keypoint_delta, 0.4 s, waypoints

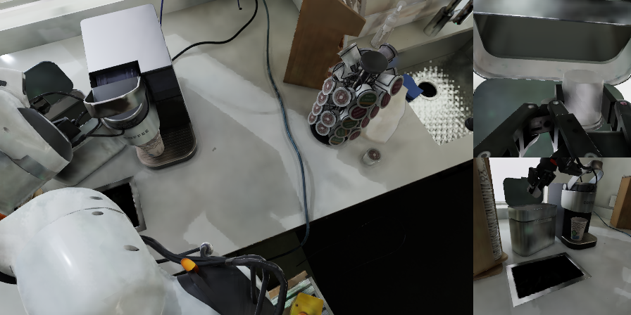R -507 574 317, -43 81 39, -68 -1 -73, 40. Camera 860, 0 93 36, 100 0 0

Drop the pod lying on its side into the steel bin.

R485510512477501472530502531
